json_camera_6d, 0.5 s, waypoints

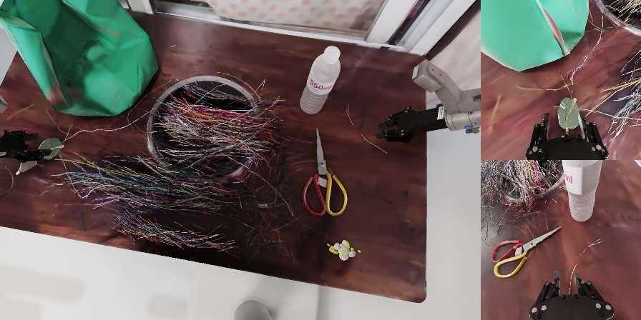R 345 -73 746, -63 13 77, 42 -77 47, 26. L -514 -40 785, 39 -12 91, 71 67 -21, 52. Camera 767, 0 -31 -95
{"right": {"position": [0.345, -0.073, 0.746], "rotation": [-0.653, -0.620, -0.435, 0.421, -0.775, 0.472], "gripper": 0.026}, "left": {"position": [-0.514, -0.040, 0.785], "rotation": [0.583, -0.733, -0.349, 0.713, 0.668, -0.213], "gripper": 0.052}}

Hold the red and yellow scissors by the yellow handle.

{"right": {"position": [0.345, -0.073, 0.747], "rotation": [-0.653, -0.620, -0.436, 0.421, -0.775, 0.472], "gripper": 0.027}, "left": {"position": [-0.472, -0.050, 0.725], "rotation": [0.600, -0.716, -0.357, 0.689, 0.689, -0.224], "gripper": 0.047}}
